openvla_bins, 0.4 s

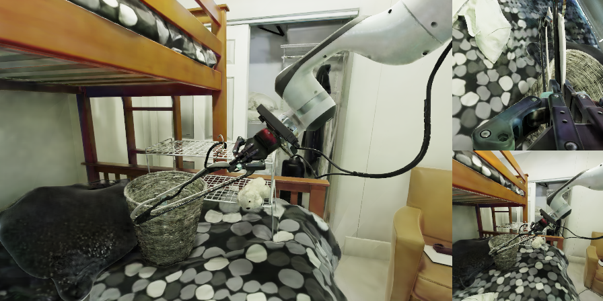R 14 49 644, -81 57 -13, -55 -68 49, 9. Camera 547, 1 -98 -20

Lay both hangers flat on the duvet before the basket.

139 163 128 134 116 138 1
